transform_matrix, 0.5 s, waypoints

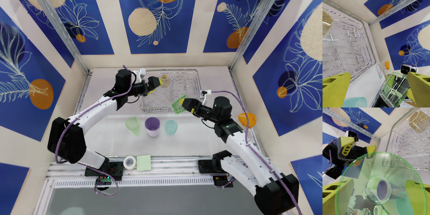R 261 -123 249, 59 78 -22, 26 -45 -86, 80. L 363 10 268, 39 -88 -28, -30 -41 86, 93. Camera -118 -7 854, 51 0 -86, -2 -100 -1
right matrix: 0.766 0.264 0.586 0.261 -0.442 -0.445 0.779 -0.123 0.467 -0.856 -0.224 0.249; gripper: 0.080
left matrix: 0.871 -0.296 0.391 0.363 0.254 -0.411 -0.876 0.010 0.420 0.862 -0.283 0.268; gripper: 0.093

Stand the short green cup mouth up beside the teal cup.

right matrix: 0.741 0.369 0.562 0.231 -0.224 -0.653 0.724 -0.150 0.633 -0.662 -0.401 0.192; gripper: 0.039
left matrix: 0.812 -0.371 0.450 0.424 0.121 -0.648 -0.752 0.008 0.571 0.665 -0.482 0.222; gripper: 0.086
